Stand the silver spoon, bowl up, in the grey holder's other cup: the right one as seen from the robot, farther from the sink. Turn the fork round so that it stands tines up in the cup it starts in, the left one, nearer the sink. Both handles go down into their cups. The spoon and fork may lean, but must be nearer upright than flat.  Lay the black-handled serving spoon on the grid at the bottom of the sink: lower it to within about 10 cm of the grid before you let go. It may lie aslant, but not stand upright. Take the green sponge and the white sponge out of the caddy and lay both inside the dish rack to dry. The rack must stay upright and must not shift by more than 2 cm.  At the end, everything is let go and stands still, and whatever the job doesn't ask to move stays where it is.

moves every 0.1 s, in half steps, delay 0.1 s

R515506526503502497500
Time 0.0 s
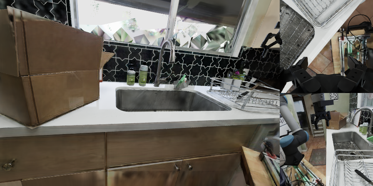C519 R654492385500600501579500438085

R532512552506506493500
R557524594511510488500
R574532621513512486500
R586538640516514485500
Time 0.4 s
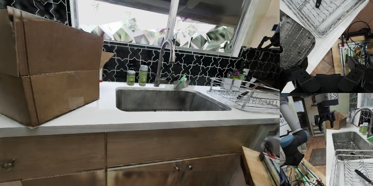C519 R663495400507600507576499435085

R588538642516516483500
R588536642516516483500
R588538642516516483500
R586538640516514485500
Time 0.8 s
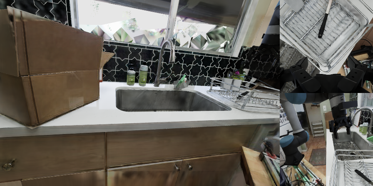C519 R677501423517597515570499428085

R585538635516514485500
R569530607513512488500
R552524581508510490500
R526514539503504495500
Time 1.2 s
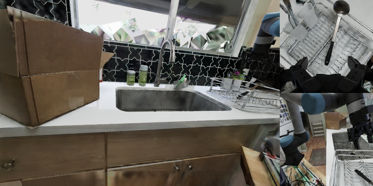C519 R692507448528593523563500422085

R511508515
hold
hold
hold
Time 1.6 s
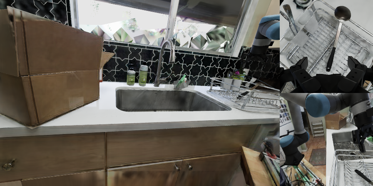C519 R693507450529593524563500422085

hold
R509530498500508502460
R519556498500514502460
R537602500497524503460
R547630500497530503468
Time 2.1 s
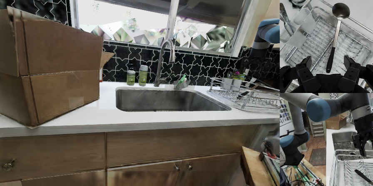C519 R695514450530593522558501419063

R551646501497532503482
R549642500497528503494
R536610502498516502500
R528584504498508502500
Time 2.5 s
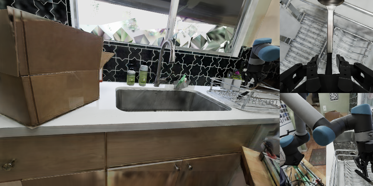C519 R704538450531594515543501410038

R512542503
R506522499
R500504498
hold
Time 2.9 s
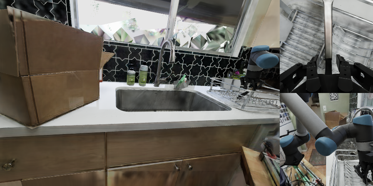C519 R706545451531594514541500409038

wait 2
R500502500500500500462
R500500500500500500462
R500500500500500500463
R500500500500500500478
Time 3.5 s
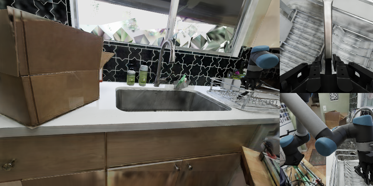C519 R706545451531594514541500409015

R500472500499500504485
R500446500497500505485
R500396500495500511485
R500366502495500513490
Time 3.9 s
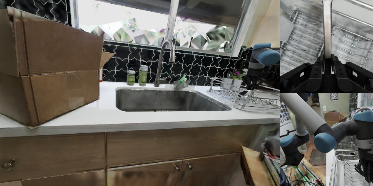C519 R706538450528595512541499409015

R474350496495498515490
R448358493495498515490
R398410482496496509490
R366456475499496506490
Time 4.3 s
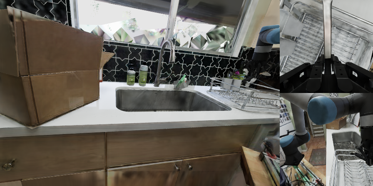C519 R700517449519598508542499409015

R343494470500494502490
R345496470502494502490
R343500470500492502490
R343502470500492502490
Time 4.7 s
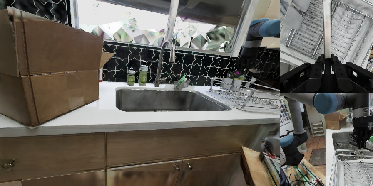C519 R669515443516598508545499411015

R343502470499492504490
R343504468499494504490
R344502466500494502490
R342504466500494502490
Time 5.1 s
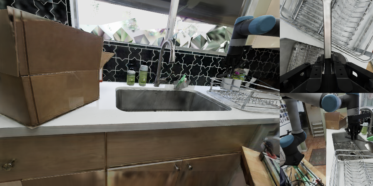C519 R644517438514599507549499413015

R343504468500494502490
R343506468499494504490
R345520468500494502490
R347534469499492504490
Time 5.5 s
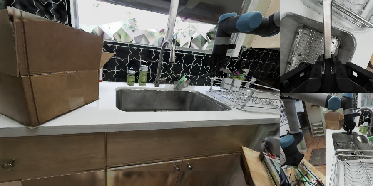C519 R612519431512599507553499415015

R364566475500494502490
R380588478499494504490
R411622485
R435638488
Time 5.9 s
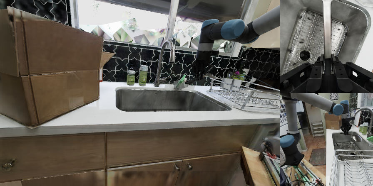C519 R592532427511599507555500417015

R468652495
R484654497
R496656499
R497656497
